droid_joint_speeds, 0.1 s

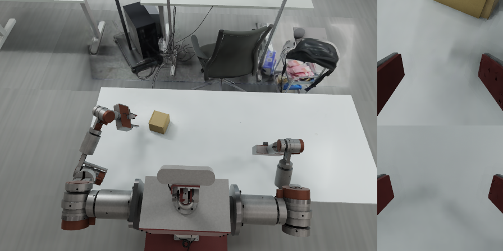R joints 113 -69 -82 -115 24 125 3, 381 -431 69, 24 0 -97, -2 -100 -1, 84. L joints -111 -71 109 -102 -44 87 50, 574 348 63, 29 -45 -84, -95 -26 -19, 66. Camera -129 -10 1359, 47 1 -88, 4 -100 1

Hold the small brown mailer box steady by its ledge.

[0.00, 0.00, 0.00, 0.00, 0.00, 0.00, 0.00, 0.00, -0.57, -0.03, 0.02, 1.28, -1.03, -0.06, 1.74, 0.22]
